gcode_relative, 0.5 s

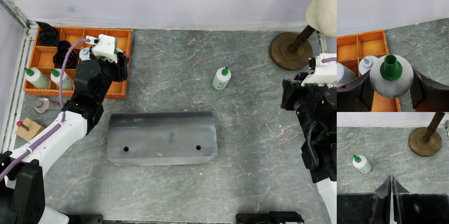R 378 -310 263, 93 -1 -36, -1 -100 1, 0. L 511 159 160, 93 -24 -27, -26 -97 -1, 49. Camera 116 2 866, 29 0 -96, -1 -100 0

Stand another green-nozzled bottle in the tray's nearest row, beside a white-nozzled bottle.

T2 G91 G1 X-10.1 Y57.9 Z-6.1 A0.7 B0.7 C4.4 S7.8
